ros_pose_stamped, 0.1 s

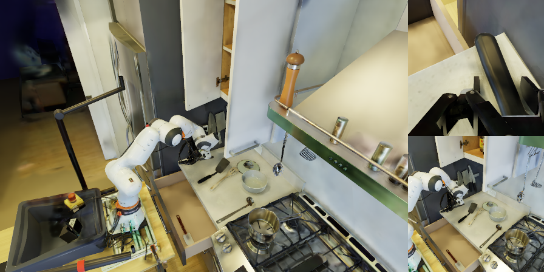R 501 328 15, -51 36 -78, 49 87 8, 53. Camera -19 -980 1290, 36 72 -59, 89 -45 0
pose: {position: {x: 0.5005, y: 0.3279, z: 0.0149}, orientation: {x: -0.227, y: -0.916, z: -0.121, w: 0.309}}
gripper: {position: 0.0527}

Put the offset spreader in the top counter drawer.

pose: {position: {x: 0.5022, y: 0.3051, z: 0.0154}, orientation: {x: -0.192, y: -0.939, z: -0.096, w: 0.267}}
gripper: {position: 0.0520}
